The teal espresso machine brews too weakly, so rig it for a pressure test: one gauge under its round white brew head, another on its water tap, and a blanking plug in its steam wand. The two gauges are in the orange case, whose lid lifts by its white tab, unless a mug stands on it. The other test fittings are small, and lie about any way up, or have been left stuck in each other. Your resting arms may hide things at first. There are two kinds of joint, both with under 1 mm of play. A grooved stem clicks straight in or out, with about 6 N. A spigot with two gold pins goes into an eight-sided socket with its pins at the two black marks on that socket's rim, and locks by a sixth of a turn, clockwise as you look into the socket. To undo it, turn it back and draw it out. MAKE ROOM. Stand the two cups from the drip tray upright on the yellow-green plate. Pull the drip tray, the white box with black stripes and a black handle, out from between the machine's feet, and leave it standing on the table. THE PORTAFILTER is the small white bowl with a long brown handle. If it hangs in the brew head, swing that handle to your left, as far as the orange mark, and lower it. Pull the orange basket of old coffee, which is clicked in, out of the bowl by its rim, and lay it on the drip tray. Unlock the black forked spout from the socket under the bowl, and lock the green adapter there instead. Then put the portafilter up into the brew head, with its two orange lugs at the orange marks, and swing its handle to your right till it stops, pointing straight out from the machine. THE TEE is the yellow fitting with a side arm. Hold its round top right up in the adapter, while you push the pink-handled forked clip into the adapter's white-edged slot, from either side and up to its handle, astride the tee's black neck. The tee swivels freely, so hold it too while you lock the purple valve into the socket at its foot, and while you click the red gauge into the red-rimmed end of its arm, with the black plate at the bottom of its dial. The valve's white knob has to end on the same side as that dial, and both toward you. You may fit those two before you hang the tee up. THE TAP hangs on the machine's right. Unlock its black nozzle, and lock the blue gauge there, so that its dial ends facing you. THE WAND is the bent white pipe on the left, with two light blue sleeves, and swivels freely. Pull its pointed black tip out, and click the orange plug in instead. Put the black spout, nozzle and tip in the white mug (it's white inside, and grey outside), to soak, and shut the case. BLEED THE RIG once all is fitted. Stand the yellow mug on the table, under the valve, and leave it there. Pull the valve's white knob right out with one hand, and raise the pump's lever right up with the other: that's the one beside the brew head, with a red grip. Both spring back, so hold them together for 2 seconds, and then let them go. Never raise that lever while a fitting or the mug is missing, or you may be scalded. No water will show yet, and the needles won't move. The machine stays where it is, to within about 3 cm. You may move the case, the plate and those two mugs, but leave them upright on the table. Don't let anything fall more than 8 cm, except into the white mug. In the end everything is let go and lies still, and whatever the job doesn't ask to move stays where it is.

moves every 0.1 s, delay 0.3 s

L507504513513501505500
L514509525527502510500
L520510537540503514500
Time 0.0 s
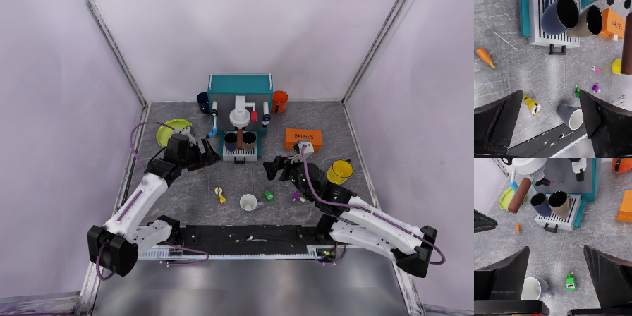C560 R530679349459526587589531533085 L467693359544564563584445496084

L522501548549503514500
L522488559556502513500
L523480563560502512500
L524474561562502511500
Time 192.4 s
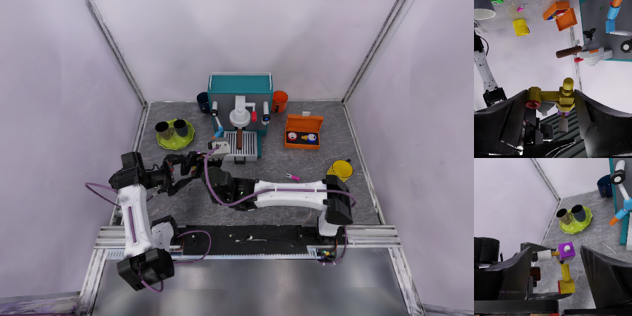C560 R458657346456505590579549536074 L456673340575550543463478590068

R499502500
R499502500
R499502500
R506497492
R513492484
R519487480 L501507500501504504490
R525476480 L501515501502508508490
R528465489501503505500 L502533503504518518490
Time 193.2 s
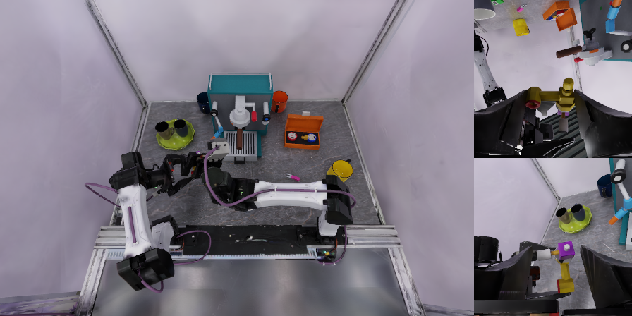C560 R458658345455506589580548537074 L456673340575550543463478590068

R528463497501504506500 L501550505505526526490
R525468501500504505500 L500562507508533533490
R523474501500504503500 L497566509511535537490
R522475501500503503500 L494566510514536540490
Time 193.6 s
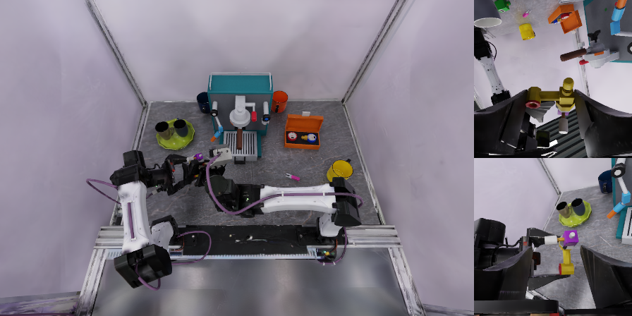C560 R461656339453507588579546539074 L457677340576554537473474593068

R522471501501503504500 L492565512516537540490
R523467500501503505500 L490564514516536540490
R523466500501503505500 L488565517515536540490
R523466500501503505500 L487565518515536541490
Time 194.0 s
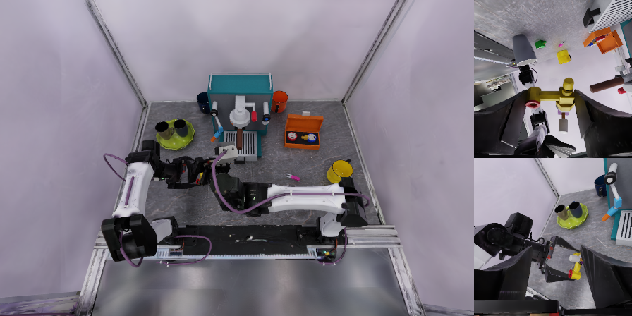C560 R465653338454507588580546539074 L459696341564576512521468592068

R523466500501503505500 L486564521515536541490
R522465500501503505500 L485562522515533538490
R521464500501503506500 L485559523514530535490
R517467500501502506500 L485549520512519525490
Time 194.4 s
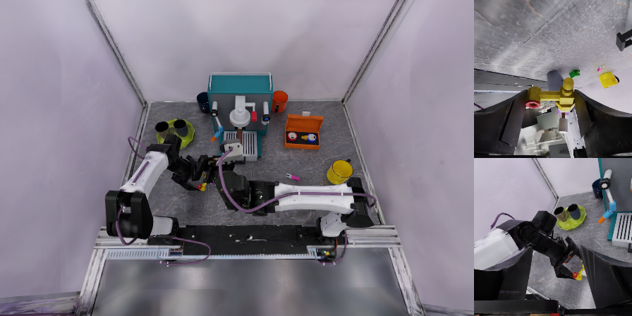C560 R469650338454507588580546539074 L459712343541591501559473576068

R515470500501502506500 L486542515509511517490
R512474501501502506500 L486529509507504511490
R511475501501502506500 L488520504504502508490
R511475501501502506500 L490513502503501507490
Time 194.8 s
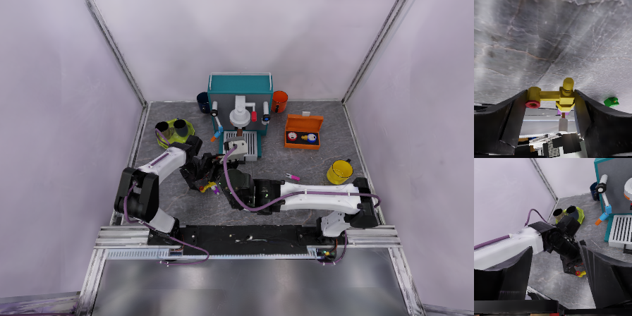C560 R471647338454506589580545538074 L459727347517599501584485552068

R510475501501502506500 L490510500502500506490
R510476501500502506500 L490510498500500506490
R508482501500502505500 L490510497500499506490
R504492501 L492509496499500505490
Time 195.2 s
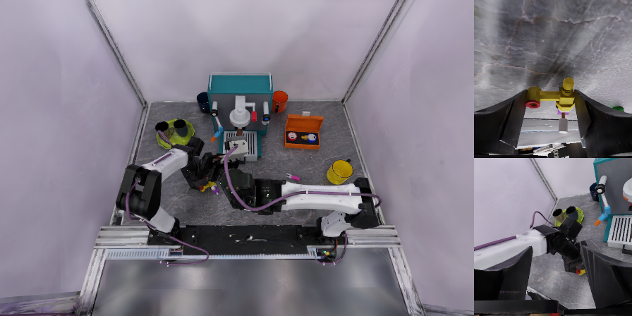C560 R472646338454506589580545539074 L458731349514599505586485549068

R500503500 L494506497500500504490
R497507500 L497503499
R496507500
R496507500
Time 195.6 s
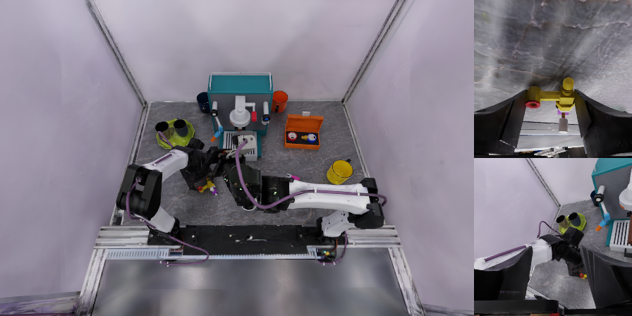C560 R475638338455503590578550537074 L456733348510599506586489549068

R496506500
R496506500
R496506500
R496506500
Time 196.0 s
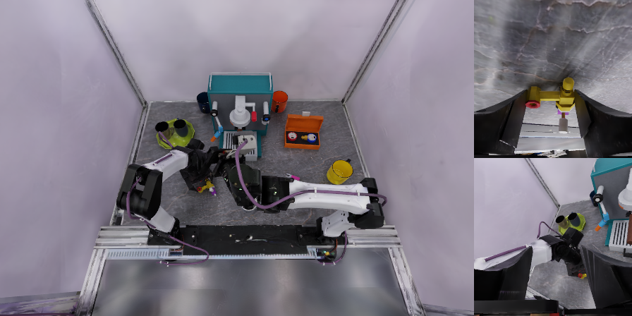C560 R475639338456503590579549537074 L456734349508600506586490549068

R497505500
R498503500
hold
hold
L500500499499500499517
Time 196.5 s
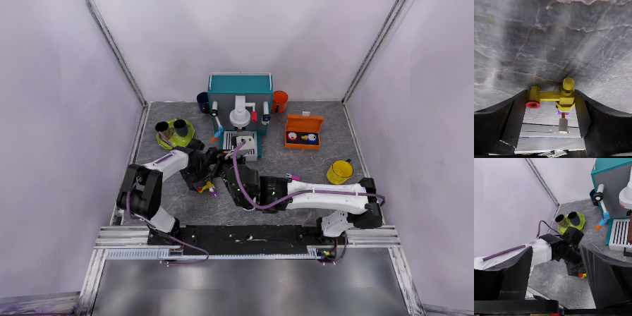C560 R474640338456504590579549537074 L456734348508599506587490549068

L500500499499500499517
L500499499499500499516
hold
hold
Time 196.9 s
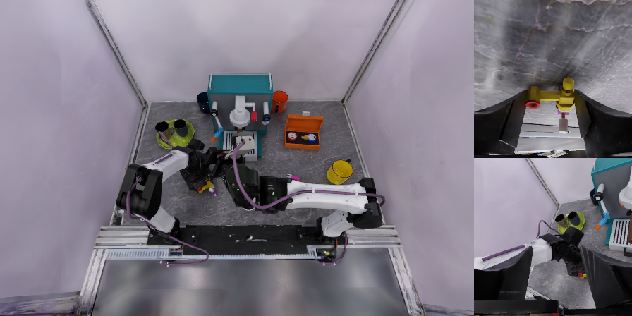C560 R474640338456504590579549537074 L456734348508599506587490549075

hold
hold
hold
hold
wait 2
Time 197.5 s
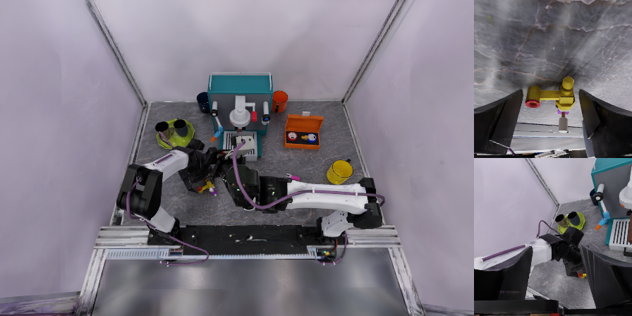C560 R474640338456504590579549537074 L456734348508599506587490549083

R509510508500500494488 L499493499
R518519516501501489488 L499485499
R527527524501501483491 L498478500
R526516520501501487500 L500479503
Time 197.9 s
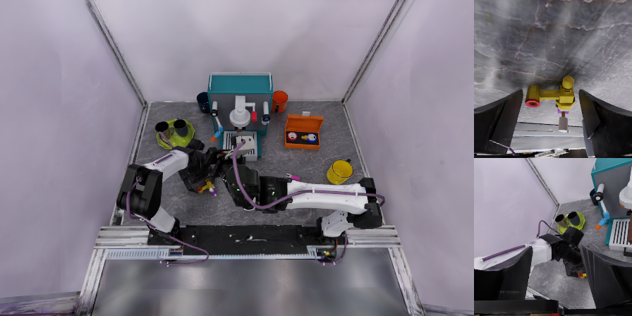C560 R474640338456504590579549537072 L456734348508600505587490549083

R529509520501500488500 L499476504503500499500
R530509519500498488500 L498475502
R534517523500498484500 L498472501
R527513519500498487500 L498477503
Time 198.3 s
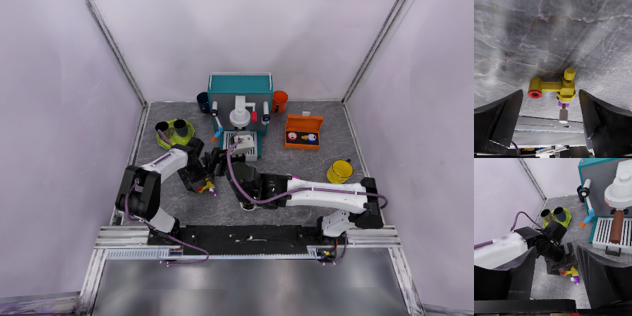C560 R479649344458510590586538535063 L456730347508600504587491549083

R527513518499498486500 L498476502
R527515517499497486500 L497476501
R532519522498497484500 L497471502
R528513518499498488500 L497475503
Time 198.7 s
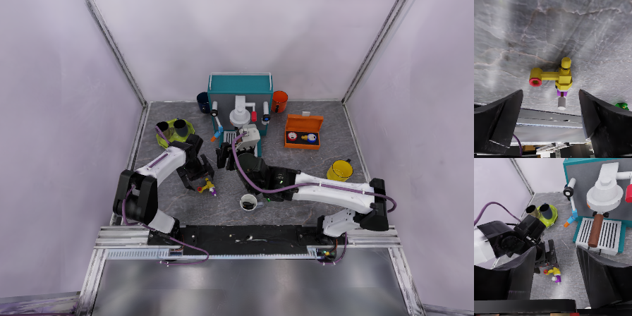C560 R487654350460517590590527535063 L456724347508600504587491548083

R527512517498497488500 L497475502
R527513516498495488500 L497474500
R532518520497495486500 L498470501
R528511517498497489500 L499474502
